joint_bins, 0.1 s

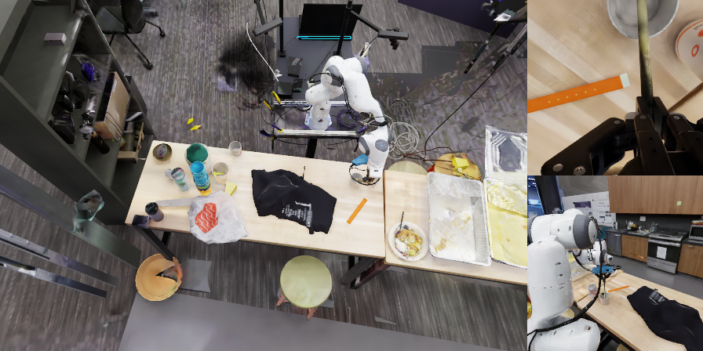R joints 24 9 0 -127 1 144 -11, 529 244 145, 11 8 -99, -56 83 1, 11. Camera 1412 -373 1897, -47 0 -88, 0 100 0

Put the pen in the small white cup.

128 128 128 127 128 129 128 0
